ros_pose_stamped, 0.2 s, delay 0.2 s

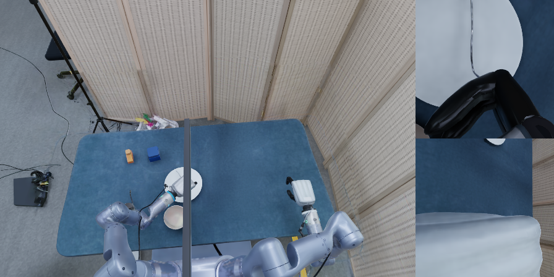R 333 -406 233, 46 47 -75, 83 8 56, 24, tips -13 100 106, -31 123 131, -29 79 78, -42 81 65, -57 77 56. L 436 43 59, 21 -26 -94, 45 -83 33, 2, tips 9 97 103, 29 106 138, 31 72 91, 42 74 73, 59 72 66. Camera -94 -32 1301, 55 -2 -83, -6 -100 -1
right_pose: {position: {x: 0.3328, y: -0.4059, z: 0.2327}, orientation: {x: 0.581, y: 0.734, z: 0.349, w: 0.038}}
right_gripper: {position: 0.0242}
right_thumb: {thumb_x: -0.0132, thumb_y: 0.1003, thumb_z: 0.1058}
right_index: {index_x: -0.0311, index_y: 0.1232, index_z: 0.1310}
right_middle: {middle_x: -0.0291, middle_y: 0.0787, middle_z: 0.0779}
right_ring: {ring_x: -0.0424, ring_y: 0.0812, ring_z: 0.0652}
right_little: {little_x: -0.0567, little_y: 0.0769, little_z: 0.0564}
left_pose: {position: {x: 0.4363, y: 0.0428, z: 0.0588}, orientation: {x: 0.954, y: 0.249, z: 0.068, w: 0.153}}
left_gripper: {position: 0.0016}
left_thumb: {thumb_x: 0.0087, thumb_y: 0.0967, thumb_z: 0.1028}
left_index: {index_x: 0.0290, index_y: 0.1057, index_z: 0.1376}
left_middle: {middle_x: 0.0312, middle_y: 0.0719, middle_z: 0.0910}
left_ring: {ring_x: 0.0420, ring_y: 0.0737, ring_z: 0.0726}
left_little: {little_x: 0.0589, little_y: 0.0724, little_z: 0.0655}

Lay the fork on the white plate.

right_pose: {position: {x: 0.3328, y: -0.4059, z: 0.2326}, orientation: {x: 0.581, y: 0.734, z: 0.349, w: 0.038}}
right_gripper: {position: 0.0300}
right_thumb: {thumb_x: -0.0132, thumb_y: 0.1003, thumb_z: 0.1057}
right_index: {index_x: -0.0310, index_y: 0.1229, index_z: 0.1309}
left_pose: {position: {x: 0.4365, y: 0.0388, z: 0.0421}, orientation: {x: 0.963, y: 0.217, z: 0.095, w: 0.131}}
left_gripper: {position: 0.0000}
left_thumb: {thumb_x: 0.0087, thumb_y: 0.0967, thumb_z: 0.1029}
left_index: {index_x: 0.0290, index_y: 0.1057, index_z: 0.1375}
